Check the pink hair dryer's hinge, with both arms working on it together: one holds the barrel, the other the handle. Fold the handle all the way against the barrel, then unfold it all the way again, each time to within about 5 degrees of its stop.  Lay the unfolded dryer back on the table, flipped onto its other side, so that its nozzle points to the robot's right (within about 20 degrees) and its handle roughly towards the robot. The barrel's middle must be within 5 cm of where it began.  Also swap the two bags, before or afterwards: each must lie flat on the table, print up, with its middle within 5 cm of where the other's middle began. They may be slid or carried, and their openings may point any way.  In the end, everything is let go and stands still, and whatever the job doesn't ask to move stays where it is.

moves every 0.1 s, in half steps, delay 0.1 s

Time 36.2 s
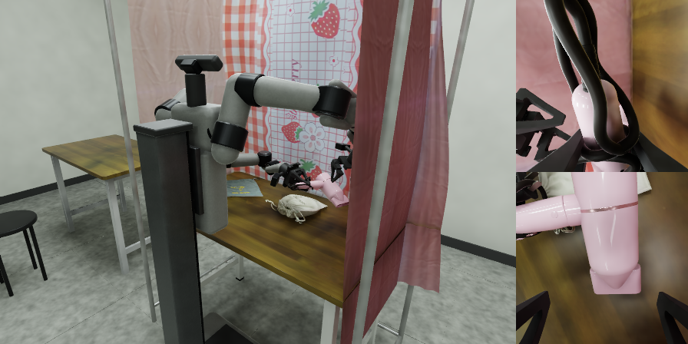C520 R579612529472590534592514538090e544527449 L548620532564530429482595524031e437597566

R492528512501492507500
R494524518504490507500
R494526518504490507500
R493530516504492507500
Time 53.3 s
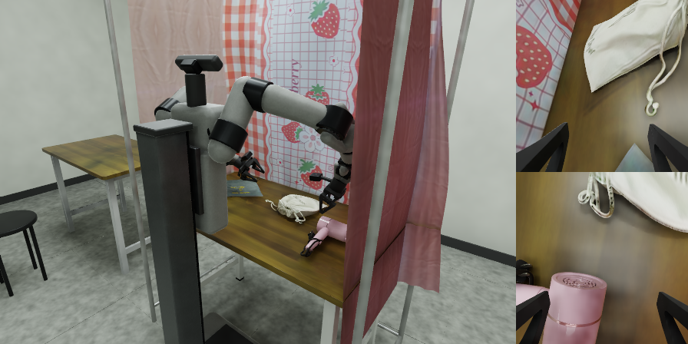C520 R565641530468593518550500586090e548541456 L503638607581548467445543428063e402572580

R474506519501494510500 L485510526494490508500
R473506518501492510500 L485510526494490508500
R483500520501494507500 L488506520495494507500
R486498520501494507500 L490508522495492507500
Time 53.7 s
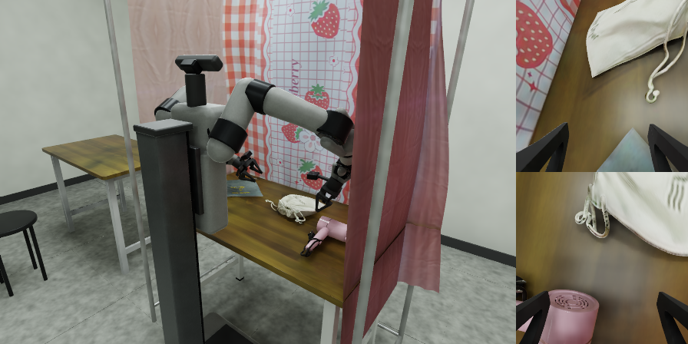C520 R561642534463591518546501589090e549545458 L500640611580550469447536423063e402571580

R481500521502494509500 L488510523492492506500
R478502521502494509500 L487510524492492506500
R478502521502494509500 L489508527494490508500
R480500522502494509500 L492506522492490506500
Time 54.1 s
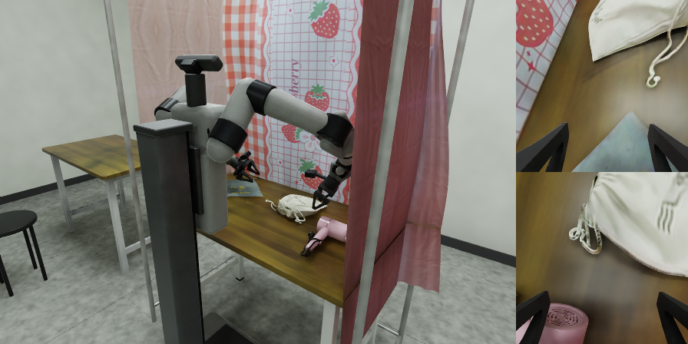C520 R558641539458589518543501590090e549547460 L497642616579554471450529418063e402571580

R483500520502494509500 L494504521494492505500
R481500518502494509500 L491508521495492507500
R481502518501494510500 L492506522494492505500
R480502522501494510500 L494506524494492505500
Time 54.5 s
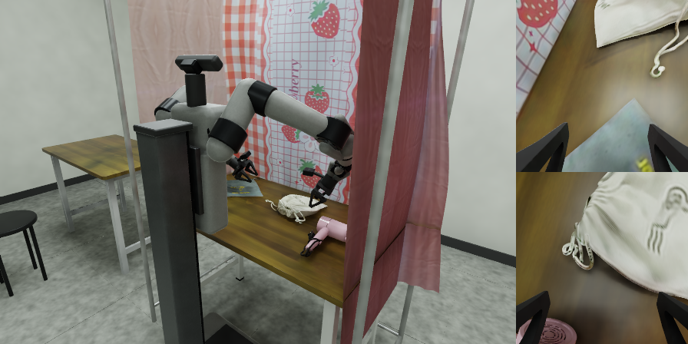C520 R555641544453586519539501592090e550550463 L495644619578556472454522414063e402570581

R478500524502494509500 L492508525492492506500
R478500524502492509500 L495506519492492506500
R483500517502494509500 L497504518495492504500
R483500517502494509500 L497504518495492504500
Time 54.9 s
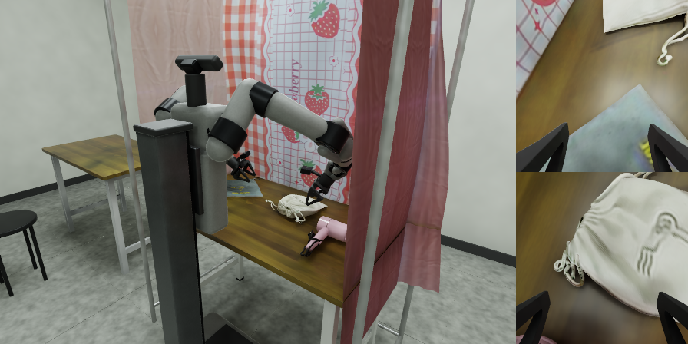C520 R552641549448584518535501593090e550553467 L492646624576559474458516411063e403570581

R481502518502494509500 L494508521492492506500
R480500522502494509500 L495506522492492506500
R478500524502492509500 L497504524494492505500
R480500522502492509500 L497504521494492505500
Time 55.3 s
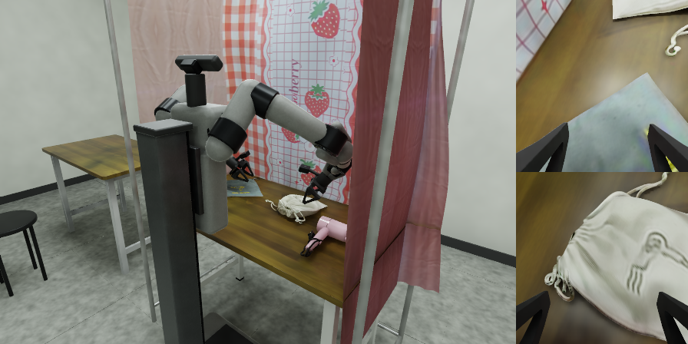C520 R548641553444581518532501595090e549557470 L490648628575562475462509408063e404570581

R481500518501494507500 L499506517493492504500
R483502514501494507500 L499508514494494502500
R486502514501496507500 L502512512497496503500
R488504513501496507500 L501514510497496503500
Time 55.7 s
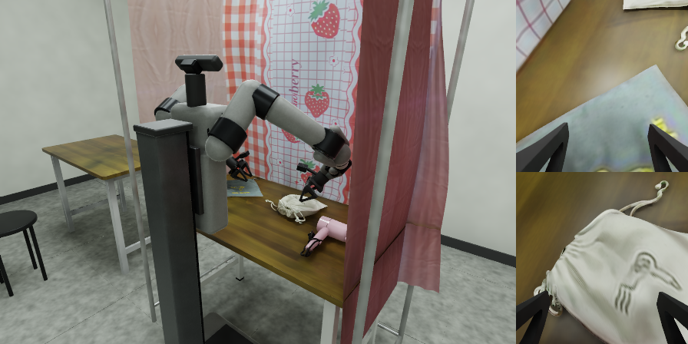C520 R546641557440578517528501596090e549560474 L488649631574563476466504406063e406571582

R485504510500496506500 L502512509497496503500
R486504509501496504500 L501514507
R489502509501496504500 L500512506498498501500
R492502506500496506500 L501512504497498503500
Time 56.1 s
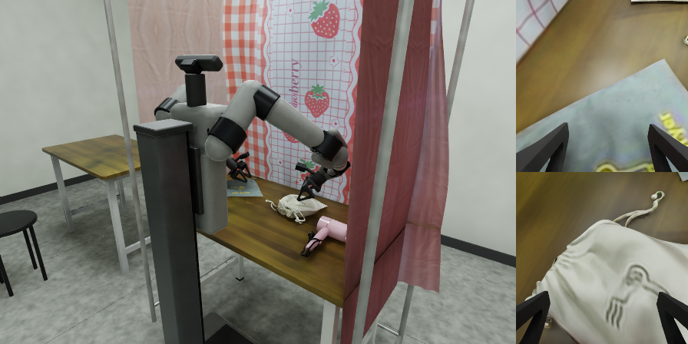C520 R543642560437576517527500596090e548562477 L487651634573564477469502405063e407572582

R492502506 L501512504
R491504505500496503500 L501512504498498501500
R491502505 L503508503
R496504501 L503510500
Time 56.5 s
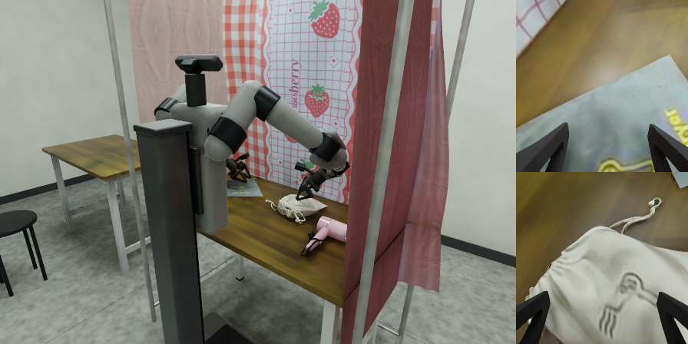C520 R542642562435574517525500597090e548564479 L487653635573565478471500404063e409573582

R497504500e499514498 L503510497
R497506497500498503500e499514498 L503514497
R493508495 L503514497
R496508495 L503514495498500501500
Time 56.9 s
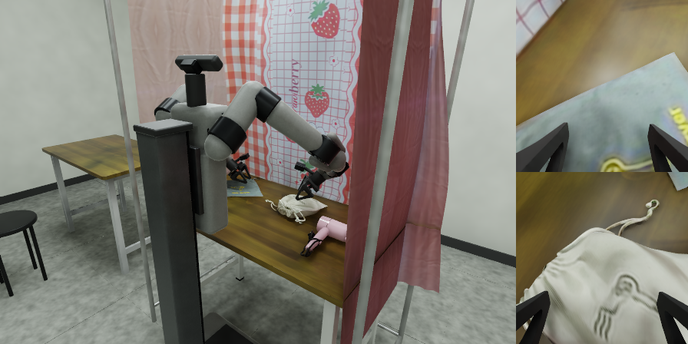C520 R542642563435574517525499597090e547565479 L487654636573565478471500404063e410574582

R495506497 L503514495
R494506500 L502514496
R496506498 L502514496
R496506498498496501500 L505514496
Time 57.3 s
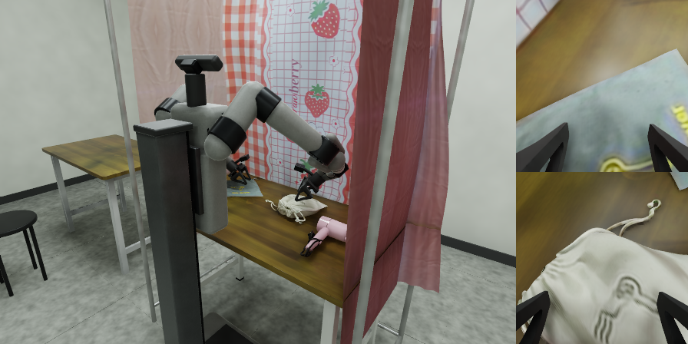C520 R541643563434573517525500597090e547566480 L487656636572565478472499404063e411575582

R499504498 L505510496
L503506495
R499500496 L502504496
R500500494 L503504495
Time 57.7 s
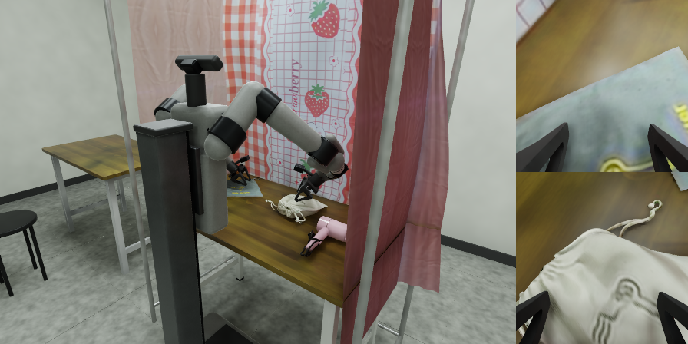C520 R541644564434573516524500597090e547567480 L487657636572565478472499404063e412576581

R499500496 L502504496
L502504496
L503504497
L504502499
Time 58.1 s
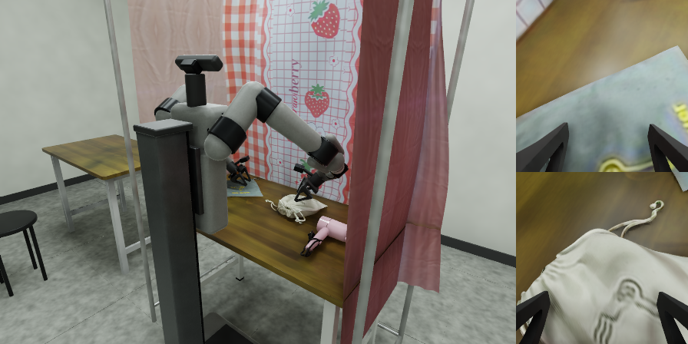C520 R541644563433573515523500597090e547567480 L487657635572565478471499404063e412576581

hold
hold
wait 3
R500504497
R502506496
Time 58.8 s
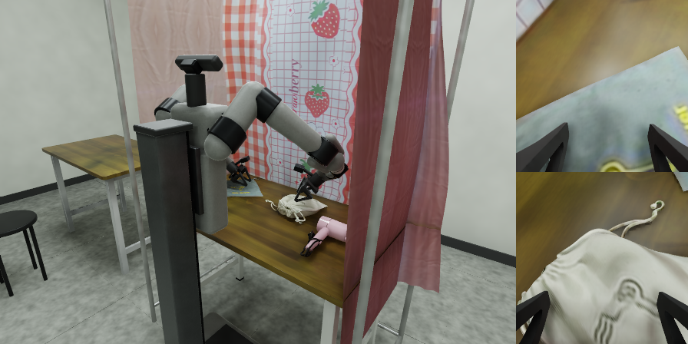C520 R541644563433573515523500597090e547567480 L487657635572565478471499404063e412576581

R502510496
R502510496
R500508497
R500506497
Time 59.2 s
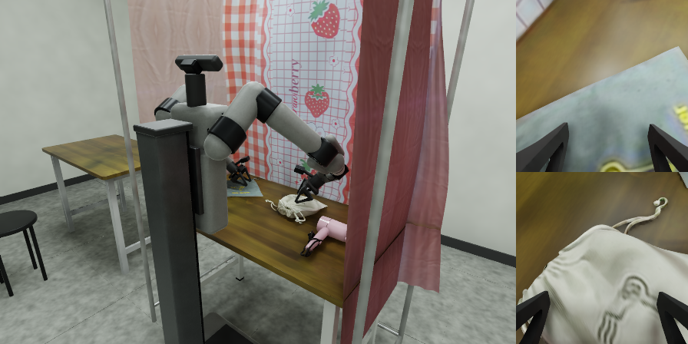C520 R541645562433573515523501597090e547568480 L487657635572565478471499404063e412576581

R502508499
R500510497
R500510497
R499506498
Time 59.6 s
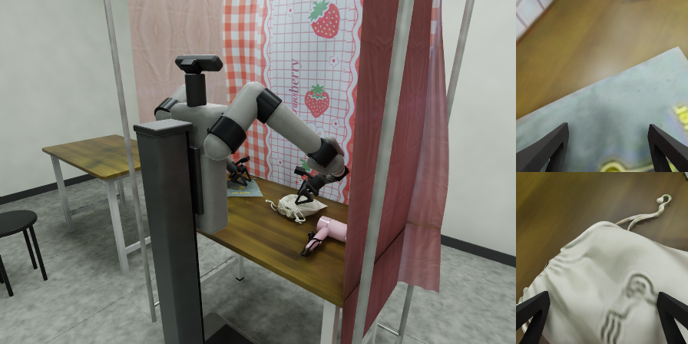C520 R541647561433573515522501597090e546568480 L487657635572565478471499404063e412576581

R501508502
R501510502
R501510502
R498510501
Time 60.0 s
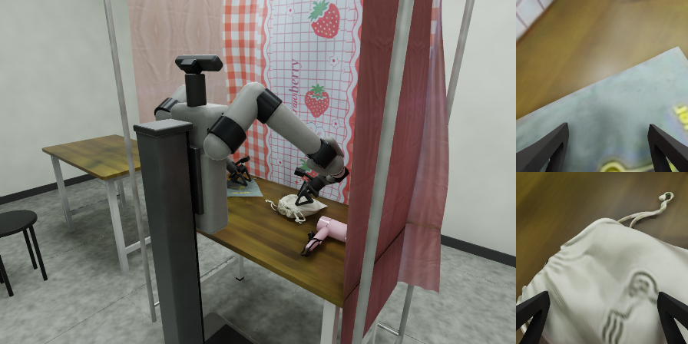C520 R541648561433573515522501597090e546569480 L487657635572565478471499404063e412576581

R498510501
R498512501
R498514501
R500500500
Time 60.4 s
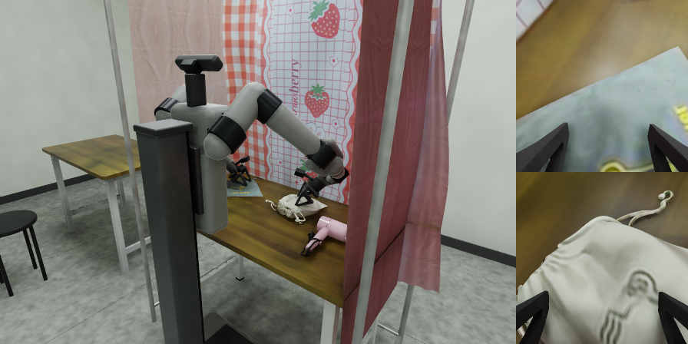C520 R541649562433573515522500597090e546570481 L487657635572565478471499404063e412576581

R500500500
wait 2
R497512500
R493524498500498500500
R495522497
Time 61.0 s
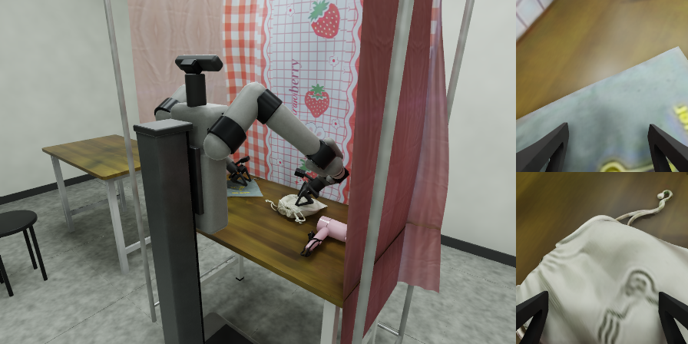C520 R542649562433573516522499598090e546570481 L487657635572565478471499404063e412576581

R484522490
R473522486497498500500
R463522481497496500500
R459522477496494501500
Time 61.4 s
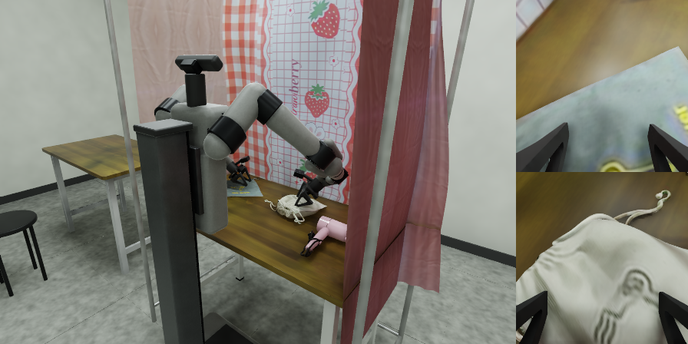C520 R540650562434573516521498598090e546570481 L487657635572565478471499404063e412576581

R462520477496494501500
R476518481
R475516482
R470516480496498501500
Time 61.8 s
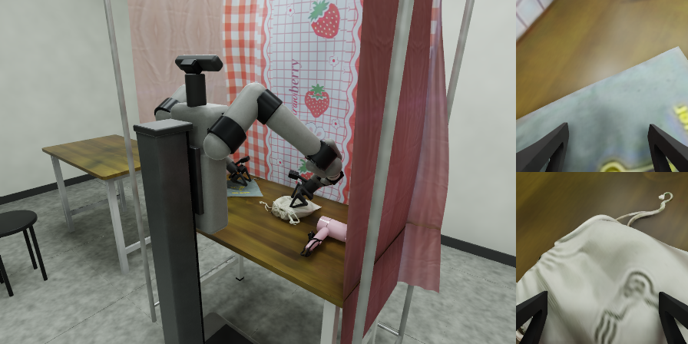C520 R535650561433573514518498598090e546570479 L487657635572565478471499404063e412576581

R464516478496494501500
R466514479496496501500
R466514479496496501500
R466516479496496501500
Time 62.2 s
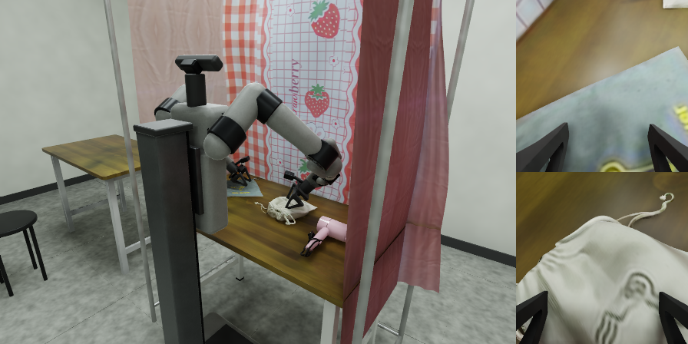C520 R529650559432573512515498599090e546569478 L487657635572565478471499404063e412576581

R465516480496496501500
R466516479496496501500
R466516479494496500500
R466516479496496498500
